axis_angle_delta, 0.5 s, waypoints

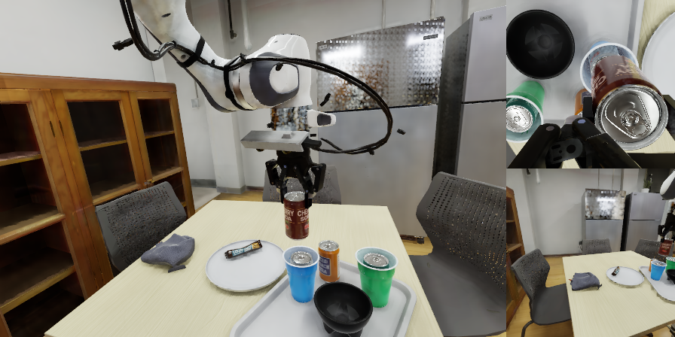R 528 -251 279, 4 1 -100, 35 94 2, 58. Camera -12 -339 501, 92 32 -24, 30 -95 -10

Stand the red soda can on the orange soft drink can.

position: 9.7 -6.4 -4.5; rotation: -0.16 0.99 -0.04 2.2; gripper: 1.8
